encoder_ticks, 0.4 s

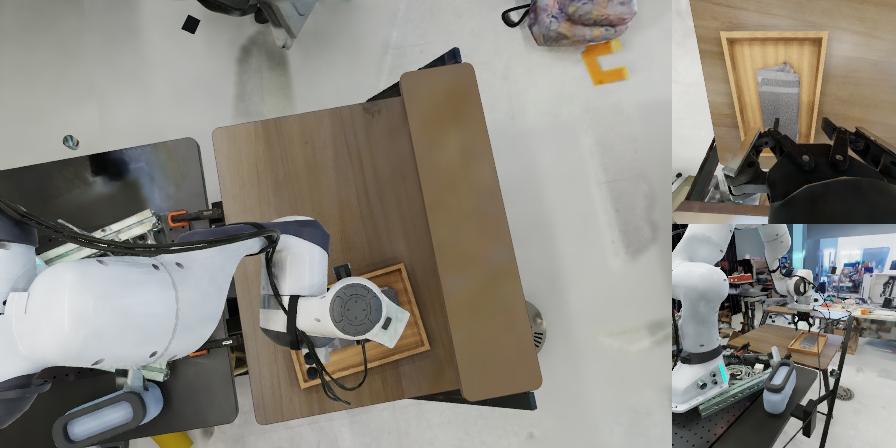R joints -3 33 -4 -115 3 148 -18, 604 -72 78, 1 0 -100, -17 98 0, 75. Camera 575 -46 1121, 2 12 -99, 99 -13 0
2013,2419,2002,743,2082,3736,1839,75

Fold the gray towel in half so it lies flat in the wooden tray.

2016,2321,1998,720,2071,3653,1846,88
